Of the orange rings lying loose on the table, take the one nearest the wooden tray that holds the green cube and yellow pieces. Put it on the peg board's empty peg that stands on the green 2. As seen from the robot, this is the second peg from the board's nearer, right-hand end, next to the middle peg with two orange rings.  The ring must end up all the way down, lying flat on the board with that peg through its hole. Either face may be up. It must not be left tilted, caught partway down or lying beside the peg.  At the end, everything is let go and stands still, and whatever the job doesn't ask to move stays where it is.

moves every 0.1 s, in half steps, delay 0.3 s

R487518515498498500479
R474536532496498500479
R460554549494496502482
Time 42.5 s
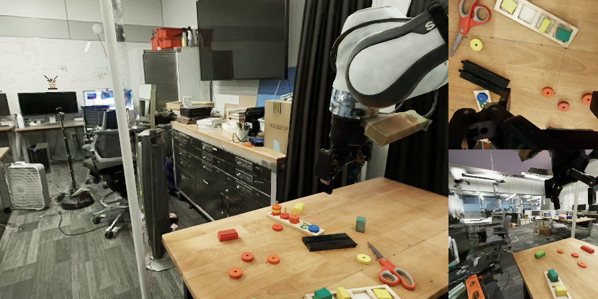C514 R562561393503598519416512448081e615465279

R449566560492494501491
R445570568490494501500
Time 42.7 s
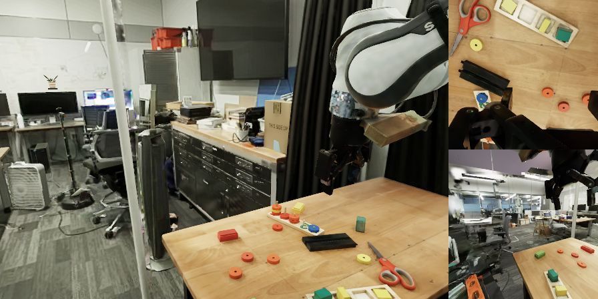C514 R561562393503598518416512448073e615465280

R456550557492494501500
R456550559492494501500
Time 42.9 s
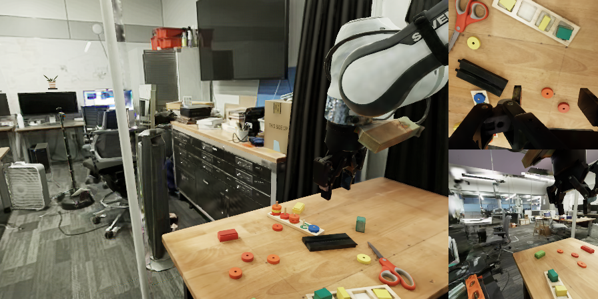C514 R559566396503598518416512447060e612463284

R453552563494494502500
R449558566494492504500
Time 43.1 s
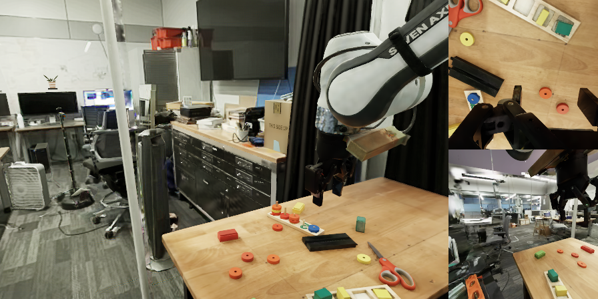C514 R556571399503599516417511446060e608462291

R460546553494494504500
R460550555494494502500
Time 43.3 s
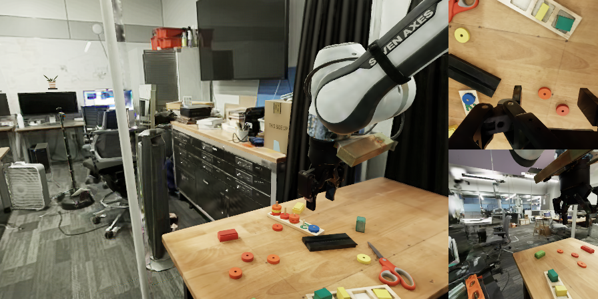C514 R554575402503599514417511445060e604461297

R458554559494494502500
R451562565494492504500
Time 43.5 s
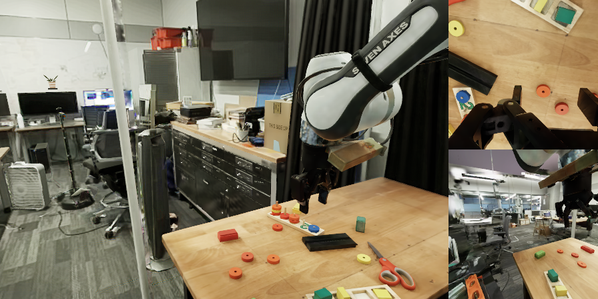C514 R551579406503599513418509444060e600461303

R460548553494494504500
R460556555494494502500
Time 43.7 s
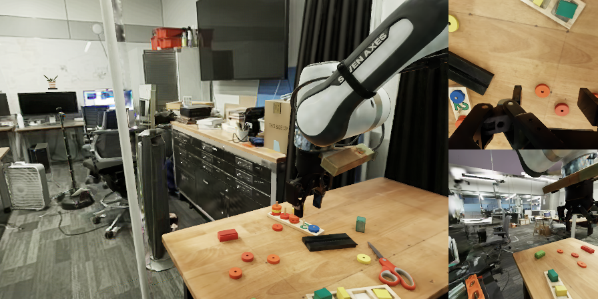C514 R549583408503599511418509443060e597461309

R460560557494492502500
R453566563494492502500
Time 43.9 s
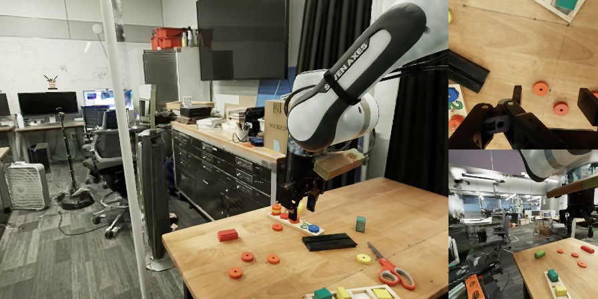C514 R546587411502600509419507442060e593462314

R462552551496494502500
R462560553496494502500
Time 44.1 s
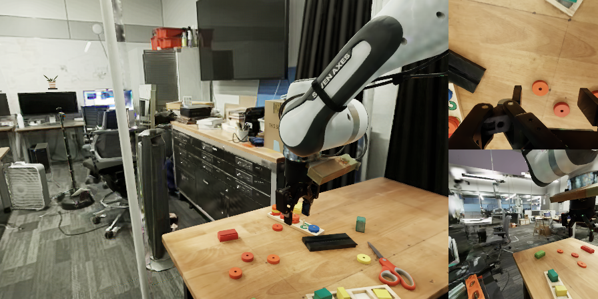C514 R544592414502600508419506441060e589464319

R460564551496492504500
R458568551496492504500
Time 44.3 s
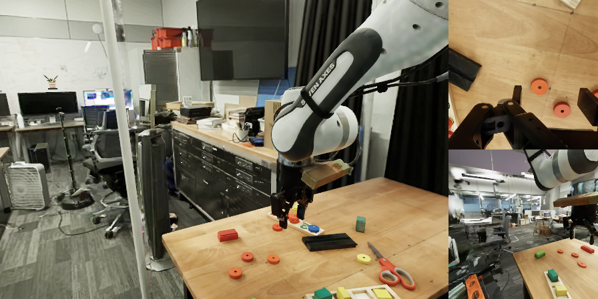C514 R542596417502600506420505440060e585466324

R463558545496494504500
R467554538496494504500
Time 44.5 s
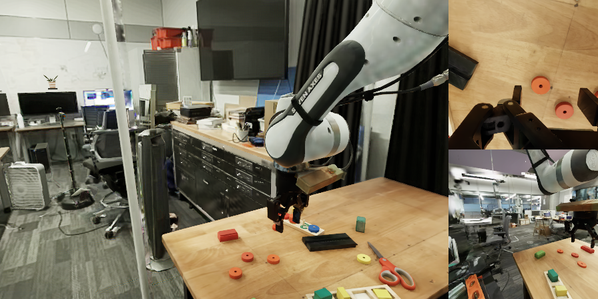C514 R540601420502600505421505439060e582468329

R474548532498494504500
R478542528498494504500
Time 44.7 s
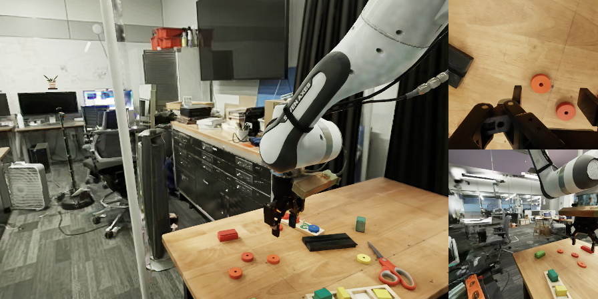C514 R538605422502600503421504438060e579471333

R482536527498496504500
R484530525
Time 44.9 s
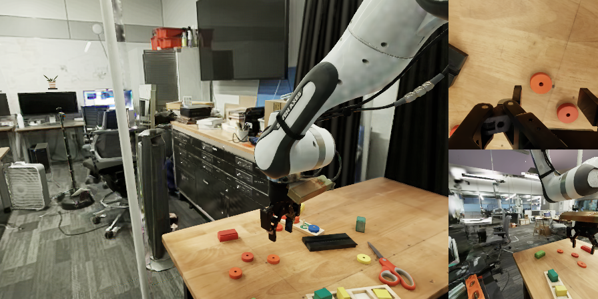C514 R536610424502600502422503438060e576474337

R484524523
R484520521500496504500
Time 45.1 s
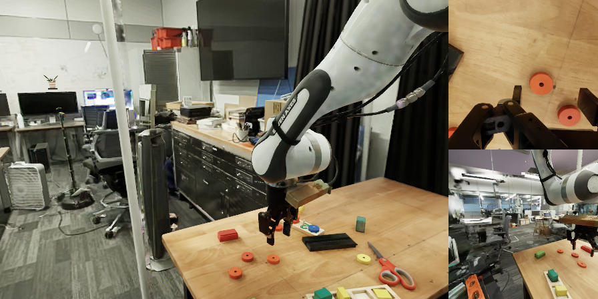C514 R535613425502600501422503437060e575476339

R485518519500496506500
R485518517500496506500
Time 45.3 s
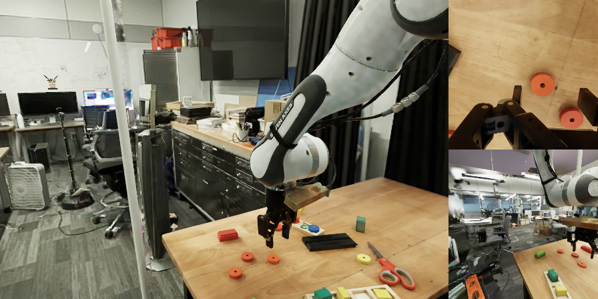C514 R535615426503600501423502437060e574477341

R487518517500496506500
R489512517
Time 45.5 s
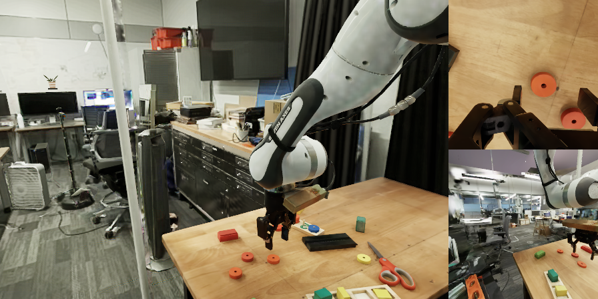C514 R535617426503600500423502436060e573478342

R489508515
R489502515
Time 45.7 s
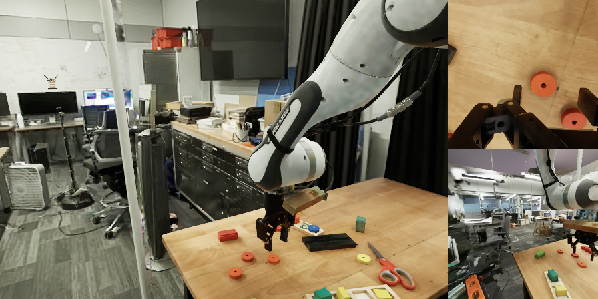C514 R534618426502600500423502436060e572479343

R489500513
R489498511
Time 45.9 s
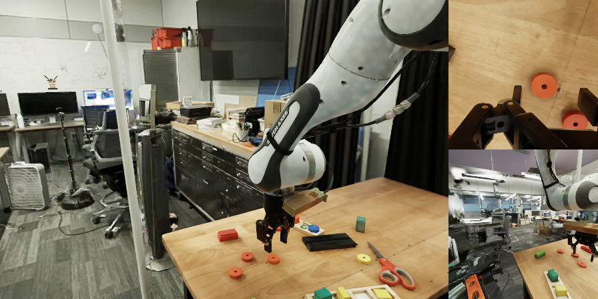C514 R534620427502600500423501436060e572480344

R489498511
R493500510
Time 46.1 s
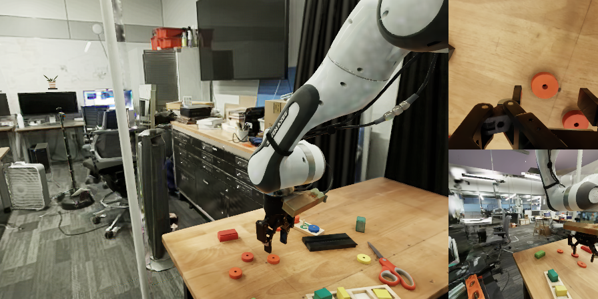C514 R534620427502600500423501436060e572480344

R495500508
R498502504
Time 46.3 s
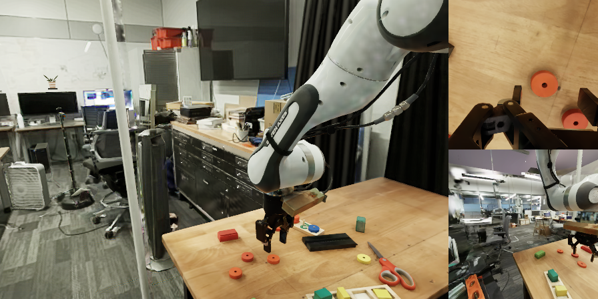C514 R534620427501600500424501435060e572480344

hold
hold
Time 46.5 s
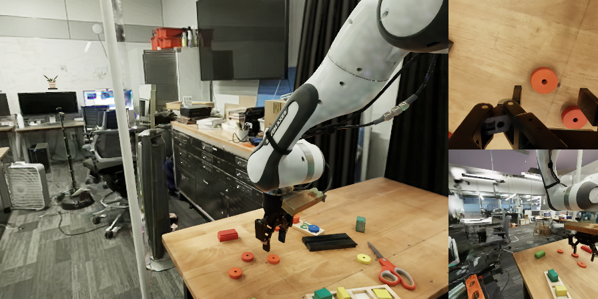C514 R533620428500600500424500435060e572480345

hold
hold
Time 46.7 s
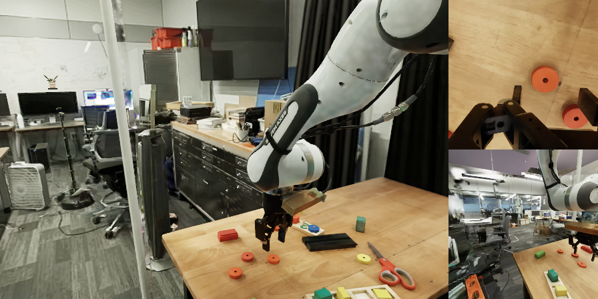C514 R533620429500600500424500435060e572480345

hold
R500514498
R502528498
R502538498
R502540498
R502534498
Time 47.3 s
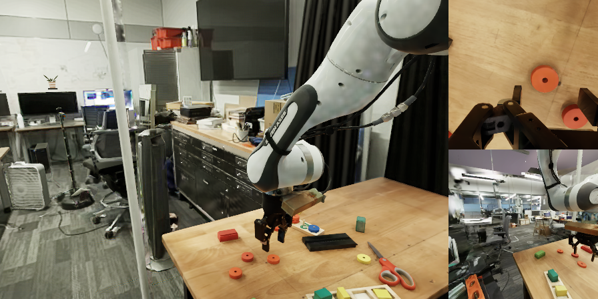C514 R533620429500600500424500435060e572481346

R500528500
R500522502
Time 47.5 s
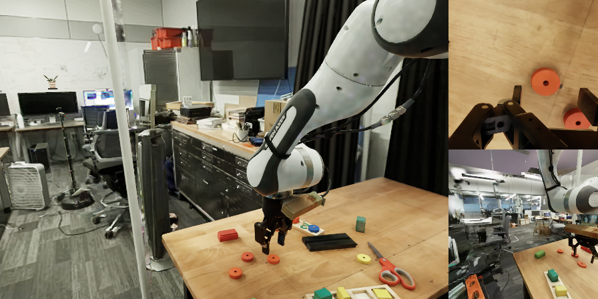C514 R533623428500600500424500435060e571482347

R500518502
R500518502
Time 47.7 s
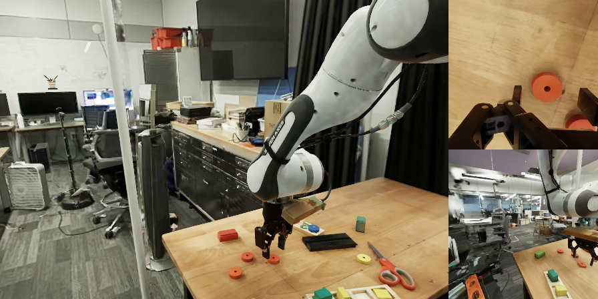C514 R533626428500600500424500435060e571483348

R500516502
R500510502
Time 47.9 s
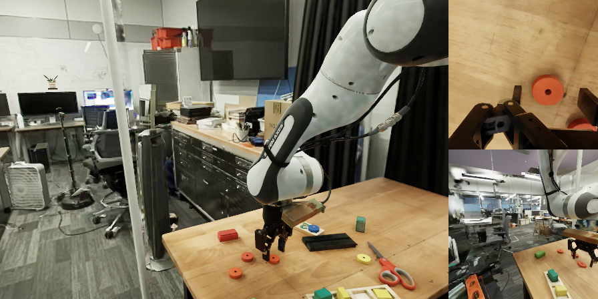C514 R533628428500600500424500435060e570484349

R498506502
hold
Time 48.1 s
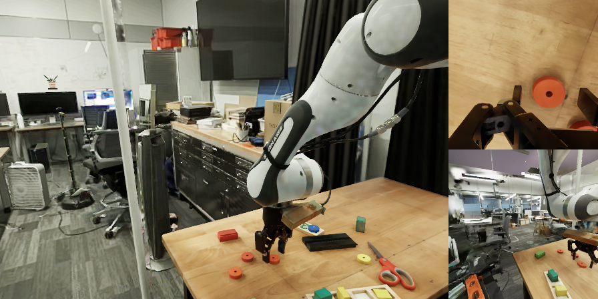C514 R533629428500600500424500435060e570485349

hold
hold
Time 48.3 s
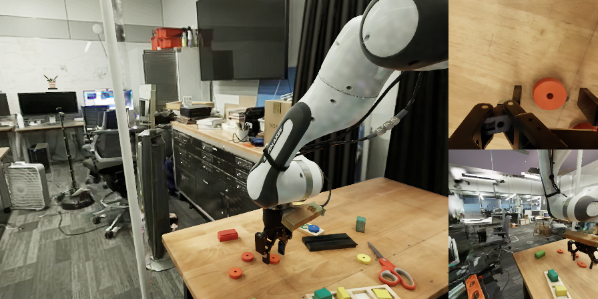C514 R533630428500600500424500435060e570485350

hold
hold
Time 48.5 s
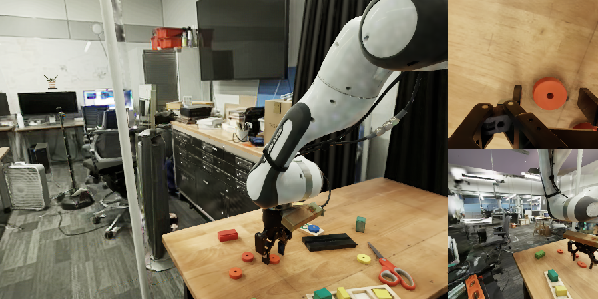C514 R533630428500600500424500435060e570485350

R500500500500500500460
R500500500500500500460
R500500500500500500460
R500500500500500500460
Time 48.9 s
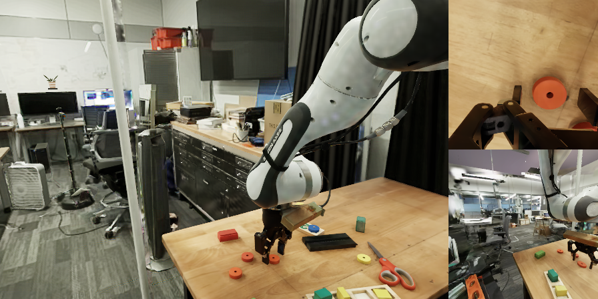C514 R533630428500600500424500435058e570485350

R500500500500500500461
R502502498500500500464
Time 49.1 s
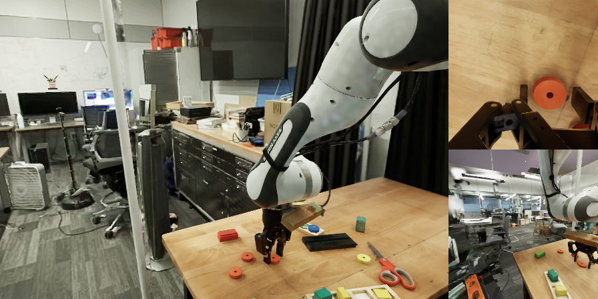C514 R533630428500600500424500435043e570485350

R502500498500500500464
R502500498500500500464
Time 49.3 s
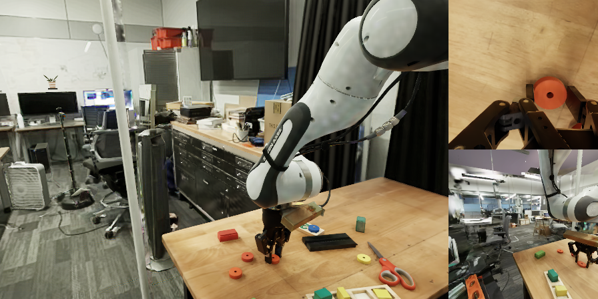C514 R533630428500600500424500435036e570485350

hold
hold
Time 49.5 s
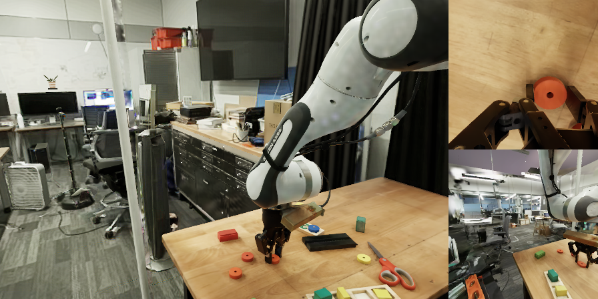C514 R533630428500600500424500435036e570485350

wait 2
R504476502
R508452507
R526422530
R543398549
R558402562
R565416567
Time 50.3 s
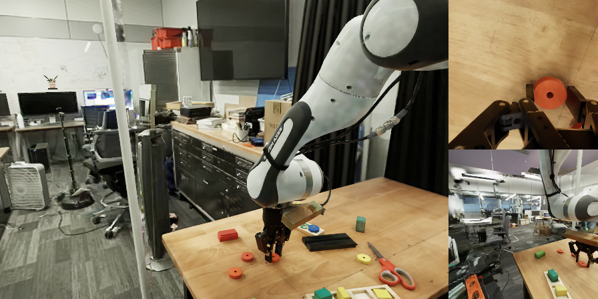C514 R533628429499600501424500435036e570485349

R562438563496500496490
R560460563496500494490
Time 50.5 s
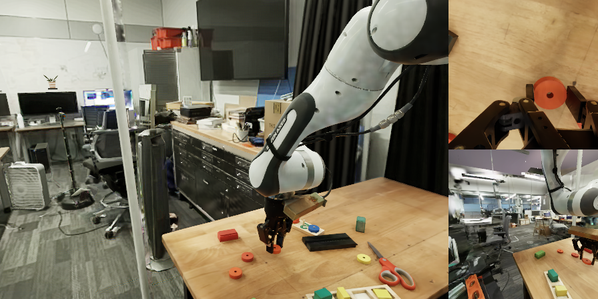C514 R535622434498600501424500435036e573483349

R557472564496500494490
R553480566496498494490
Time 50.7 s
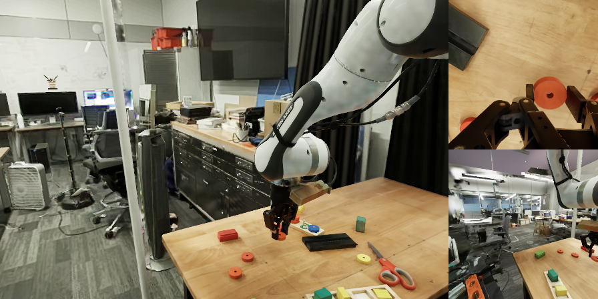C514 R540616439498600502424500435036e576482348

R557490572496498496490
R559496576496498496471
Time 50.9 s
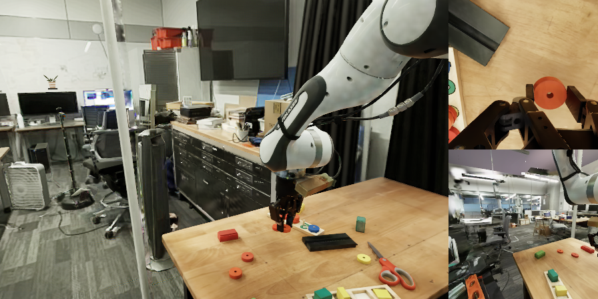C514 R545613444498600502423500436036e577482349

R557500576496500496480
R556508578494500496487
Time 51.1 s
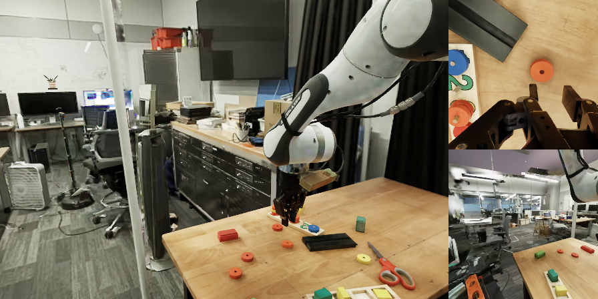C514 R549611449498600502423500436024e579483351

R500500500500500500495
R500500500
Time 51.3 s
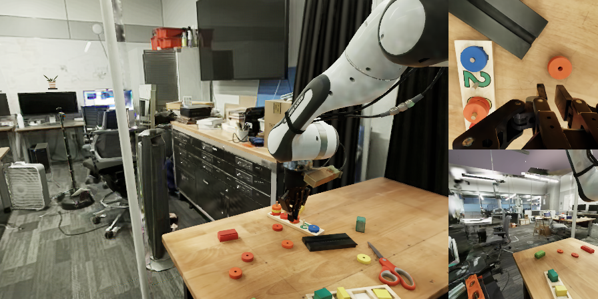C514 R553611454498600502424500435008e580484354

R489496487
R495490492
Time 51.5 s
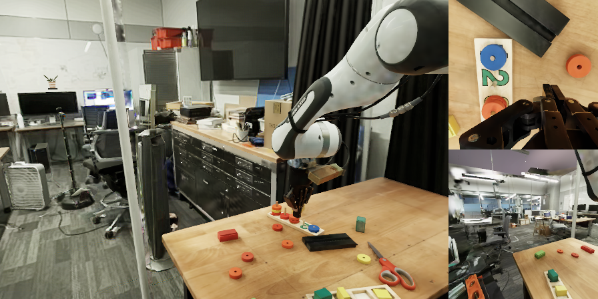C514 R557611459499600502423500436000e581487356

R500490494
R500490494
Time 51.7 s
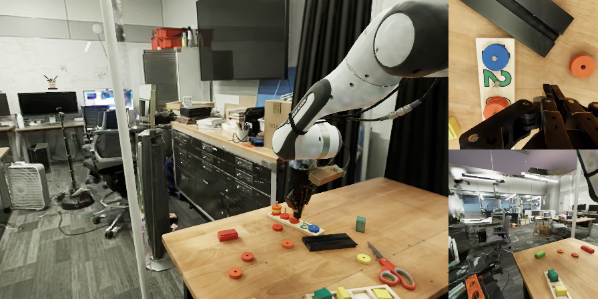C514 R557612459498600501424499436000e581487357

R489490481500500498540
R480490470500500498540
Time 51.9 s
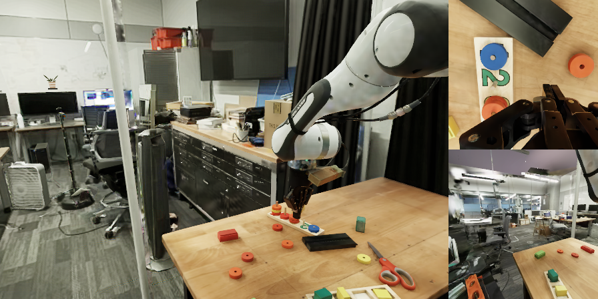C514 R557612459498600501424499435000e581487357

R465492451500500498540
R455494436500502498540
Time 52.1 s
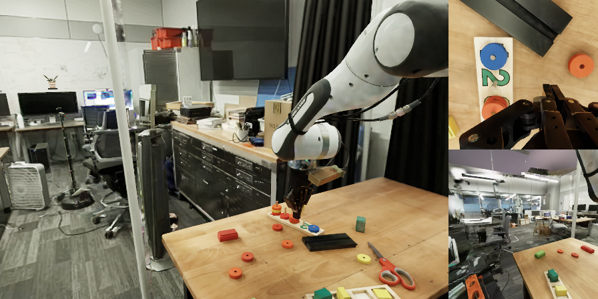C514 R557612459498600501424499435001e581487357

R455510433500504498540
R461524435500506498532
